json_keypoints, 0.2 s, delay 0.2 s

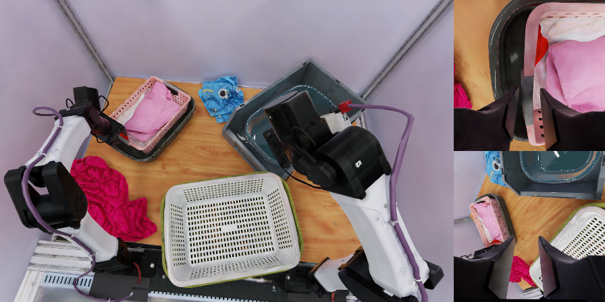R 300 -107 356, 67 -3 -74, -62 -57 -54, 32. L 414 408 82, 35 18 -92, 85 -48 23, 30. Camera 39 -11 831, 42 2 -91, 8 -100 1
{"right": {"points": [220.0, -102.9, 445.0, 316.5, -91.9, 369.9, 283.8, -121.5, 341.8]}, "left": {"points": [371.7, 386.5, 192.7, 435.0, 396.0, 88.1, 392.5, 420.1, 76.6]}}

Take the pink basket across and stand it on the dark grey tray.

{"right": {"points": [220.0, -102.9, 445.1, 316.5, -92.0, 370.0, 283.9, -121.5, 341.9]}, "left": {"points": [346.9, 389.6, 275.9, 409.7, 395.2, 170.8, 367.5, 419.1, 158.7]}}
